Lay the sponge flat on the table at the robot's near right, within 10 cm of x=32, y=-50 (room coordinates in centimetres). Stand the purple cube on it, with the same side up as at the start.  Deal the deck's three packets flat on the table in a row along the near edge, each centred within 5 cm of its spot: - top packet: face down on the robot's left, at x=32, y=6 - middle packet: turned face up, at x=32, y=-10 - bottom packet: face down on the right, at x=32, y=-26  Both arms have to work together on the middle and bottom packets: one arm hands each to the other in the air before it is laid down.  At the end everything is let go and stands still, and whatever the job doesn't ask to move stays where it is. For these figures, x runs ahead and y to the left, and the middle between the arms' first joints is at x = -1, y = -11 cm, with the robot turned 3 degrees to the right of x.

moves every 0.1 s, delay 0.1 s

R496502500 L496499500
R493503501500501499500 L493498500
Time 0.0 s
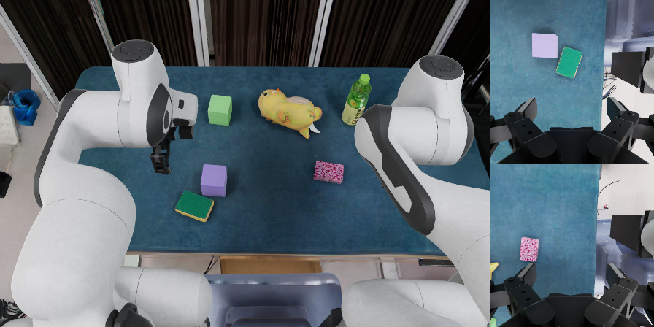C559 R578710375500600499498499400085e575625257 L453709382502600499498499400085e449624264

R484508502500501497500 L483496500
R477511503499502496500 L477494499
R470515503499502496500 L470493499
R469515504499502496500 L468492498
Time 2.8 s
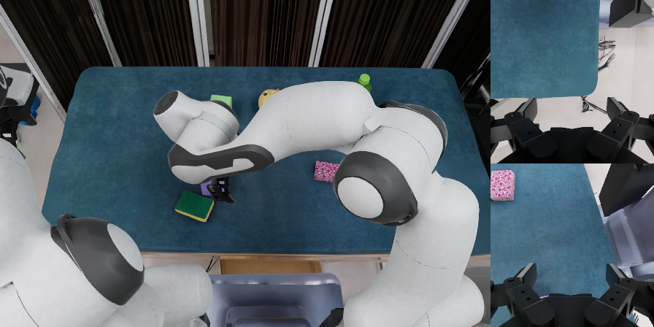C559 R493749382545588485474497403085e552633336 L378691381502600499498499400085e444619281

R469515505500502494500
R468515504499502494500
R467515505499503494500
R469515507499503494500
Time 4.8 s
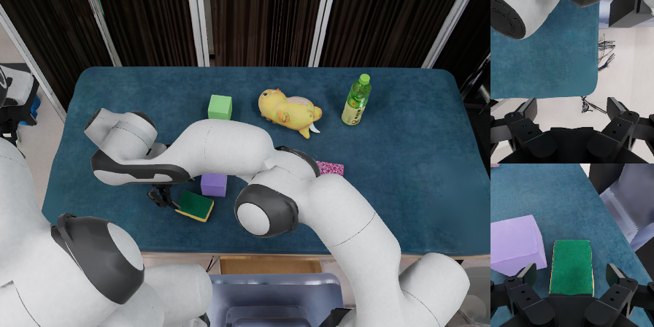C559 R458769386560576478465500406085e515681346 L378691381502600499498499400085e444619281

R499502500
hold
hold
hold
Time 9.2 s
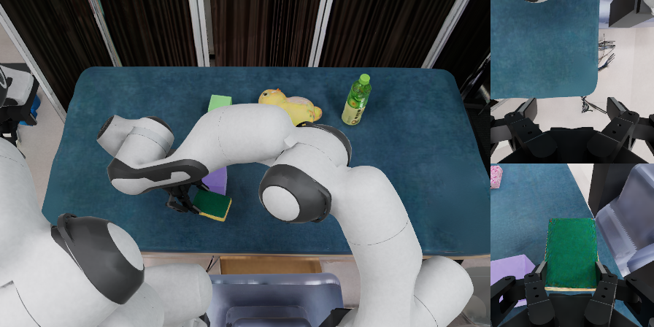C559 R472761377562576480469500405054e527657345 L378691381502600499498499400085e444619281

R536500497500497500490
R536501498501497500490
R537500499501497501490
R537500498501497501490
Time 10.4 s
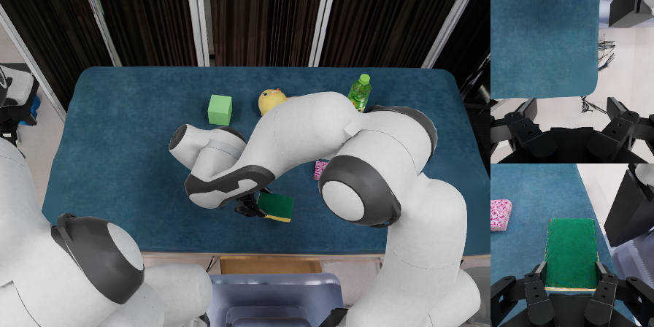C559 R516761375563576486479500402054e550632334 L378691381502600499498499400085e444619281

R536504501500497500490
R537504502501497501490
R537504502501497500490
R536504501501497500490
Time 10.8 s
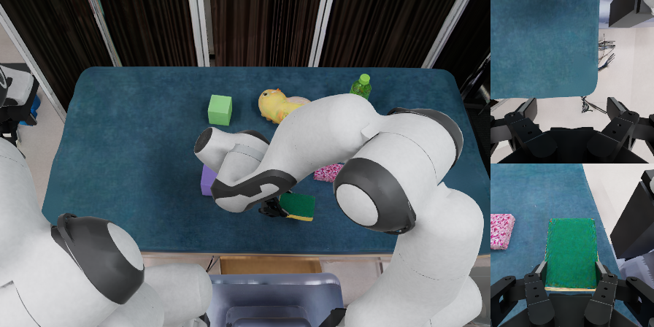C559 R531762376564576489482500402054e555628330 L378691381502600499498499400085e444619281

R536504502500497500490
R537505502500497501490
R538505501500497501490
R536505501501497500490
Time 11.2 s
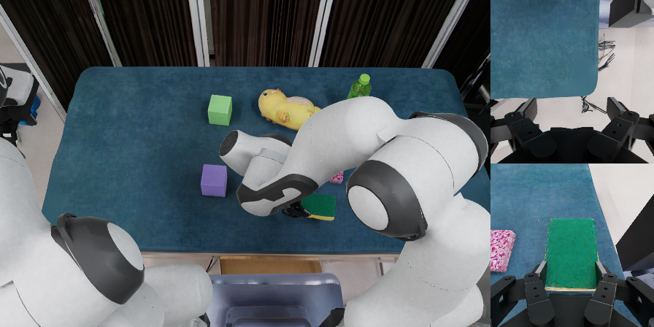C559 R545764377564576490485500401054e559625327 L378691381502600499498499400085e444619281

R536505502501497500490
R536505502501497500490
R537505502500497500490
R536504501500496500490
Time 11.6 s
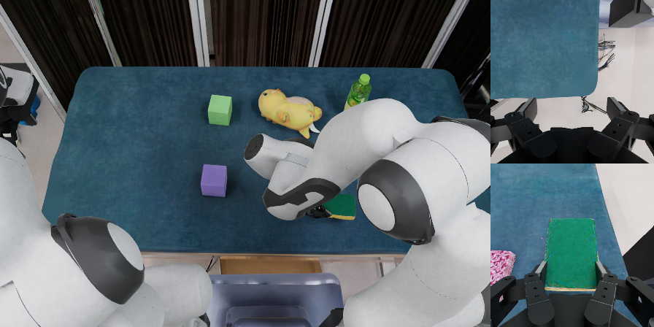C559 R560766378564576493489500401054e563623324 L378691381502600499498499400085e444619281

R535504501500497500490
R536504501501497501490
R537505502501497501490
R537505502501497501490
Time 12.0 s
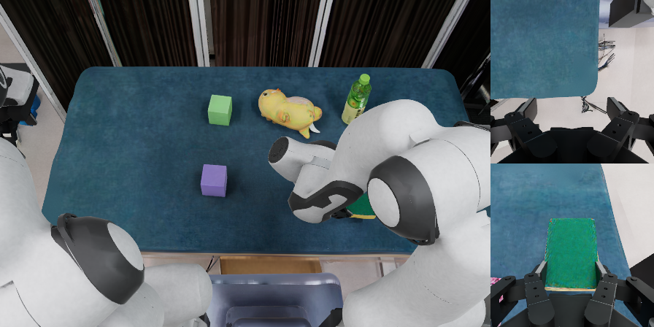C559 R575768379565576495492500400054e567622323 L378691381502600499498499400085e444619281

R536505501500497500490
R535504501500497500490
R535505501500497500490
R536505501500497500490
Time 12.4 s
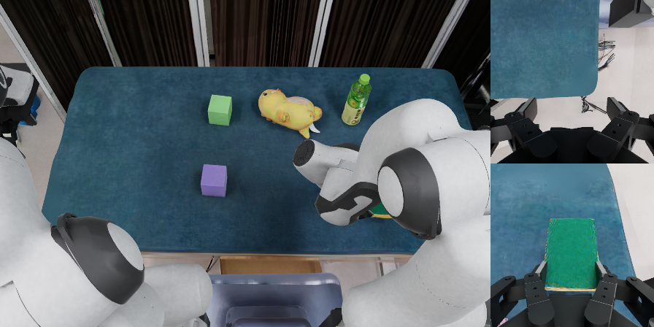C559 R589769380565576497496500400054e572622322 L378691381502600499498499400085e444619281

R536505501500497500490
R535506501500497500490
R532506501501497501490
R519504501
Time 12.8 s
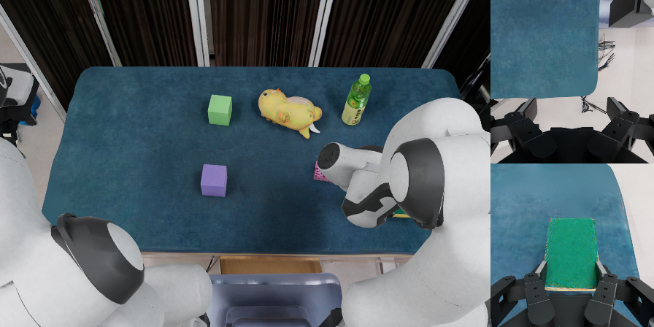C559 R604771381565576499499500400054e576622324 L378691381502600499498499400085e444619281

R514508500500498501490
R511511500
R513512500
R509511500
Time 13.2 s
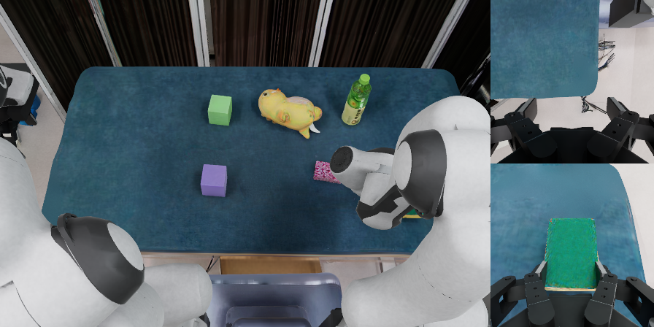C559 R611774381564576500501500400054e578623327 L378691381502600499498499400085e444619281

R503510500
R500511499
R501510500
R501507500501499500490
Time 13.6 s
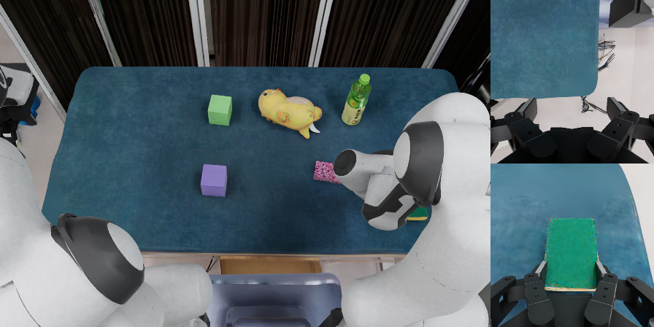C559 R613778381564577501501500400054e580625331 L378691381502600499498499400085e444619281

R500507499
R499508499
R499507499
R499504500
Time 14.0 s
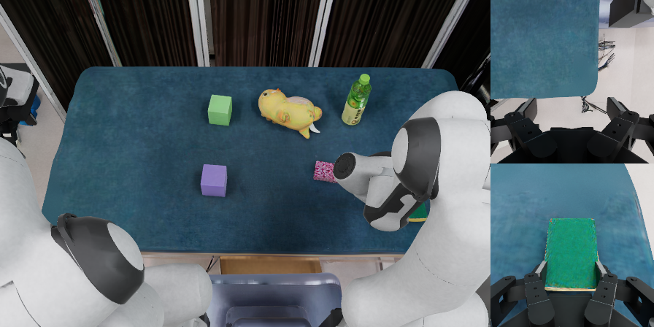C559 R613781381565576501501501400054e580627334 L378691381502600499498499400085e444619281

R499502499
hold
hold
hold
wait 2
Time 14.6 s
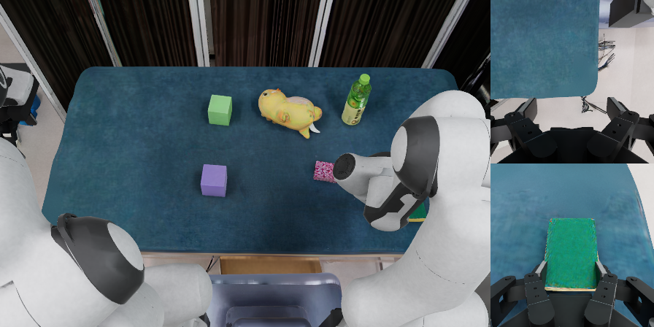C559 R613781381564576502501501400054e580627334 L378691381502600499498499400085e444619281

hold
hold
hold
R500500500500500500531
R500500500500500500531
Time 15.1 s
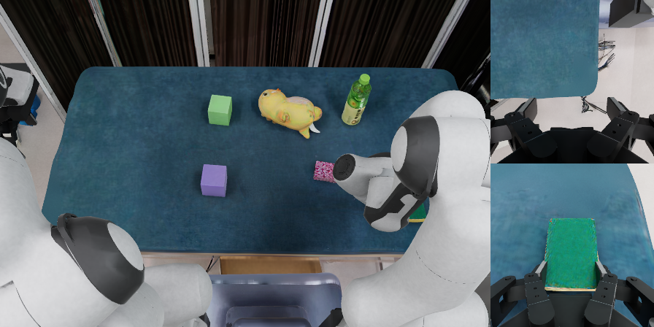C559 R613782381564576502502501400055e580627334 L378691381502600499498499400085e444619281

R500500500500500500530
R500500500500500500521
R500495500500500500512
R500491500
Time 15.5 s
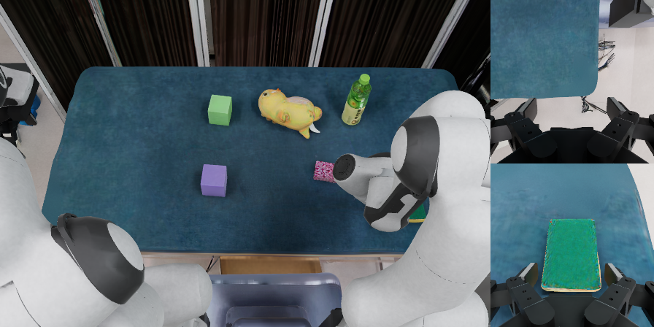C559 R613782381564576502502501400083e580627334 L378691381502600499498499400085e444619281

R498479500
R497471499
R487464500499500501500
R478463501499500502500
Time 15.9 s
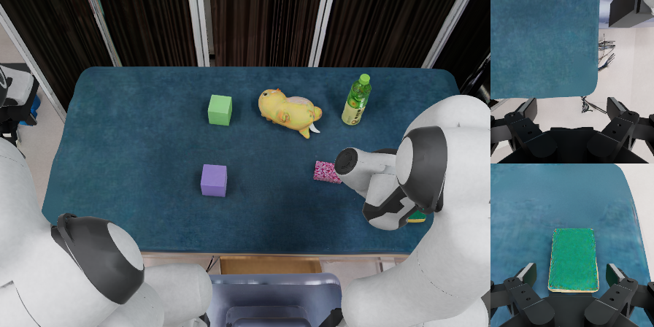C559 R612773382564577502502501400085e579623325 L378691381502600499498499400085e444619281

R463465504499500504500
R456466505499501504500
R451468505499501505500
R452468505499501505500
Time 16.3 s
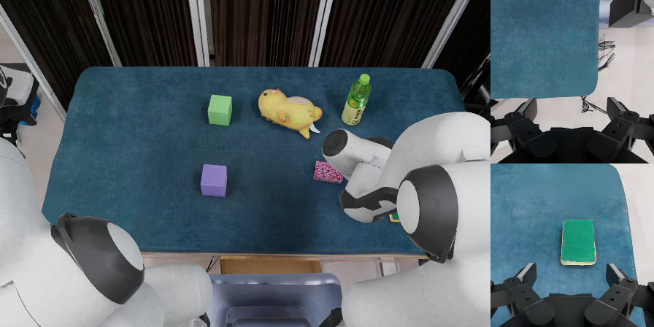C559 R597759384559581502502502400085e575618310 L378691381502600499498499400085e444619281

R452468505499501506500
R452468505499501506500
R451468506499501505500
R451469505499501505500
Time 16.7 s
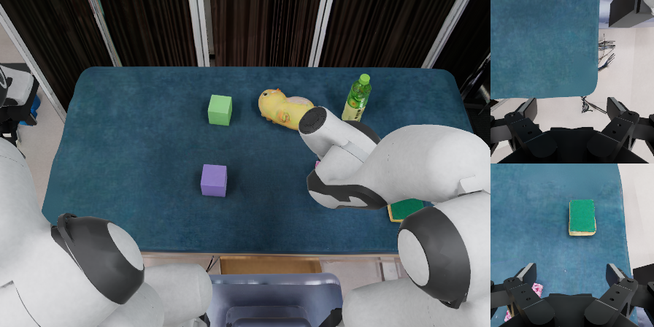C559 R577746387552585502501502400085e572616299 L378691381502600499498499400085e444619281

R452469505498501505500
R451468506499501506500
R458474505499501505500
R465481503499500504500
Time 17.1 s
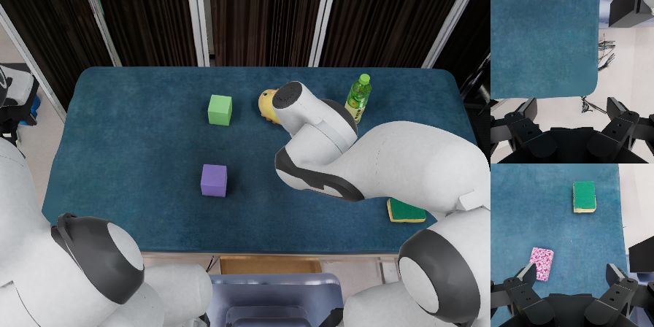C559 R557734391546589502500502400085e571616296 L378691381502600499498499400085e444619281

R472487502498500504500
R468492504499500505500
R464496504499501505500
R476501501499501503500
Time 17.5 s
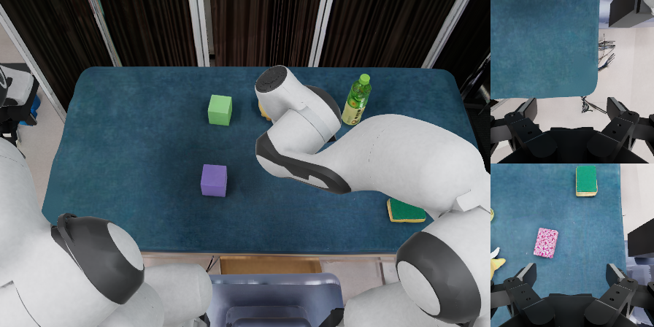C559 R543728393540592502499502400085e570617297 L378691381502600499498499400085e444619281

R478508501499501503500
R475512503499501505500
R465517505499500506500
R465516505499500505500
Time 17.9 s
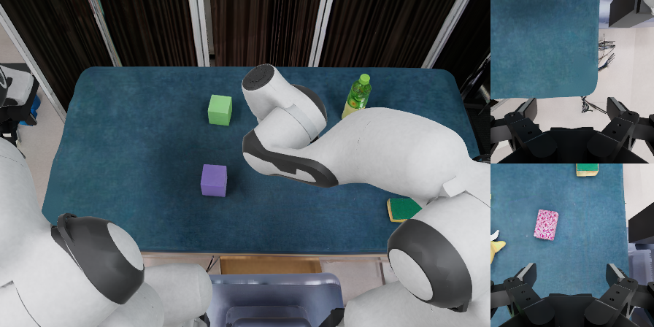C559 R533732394534594501498502400085e567617303 L378691381502600499498499400085e444619281

R468514505500501506500
R467514504500501506500
R467516503500500506500
R466517504499500506500
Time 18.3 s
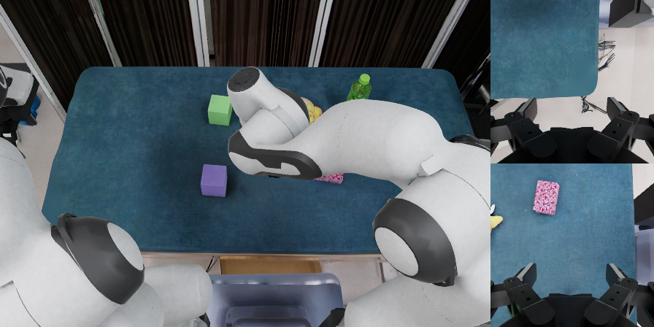C559 R519738396527596501497502400085e564619311 L378691381502600499498499400085e444619281

R466516504499501506500
R467515505499501506500
R467515504500500506500
R467515504500500506500
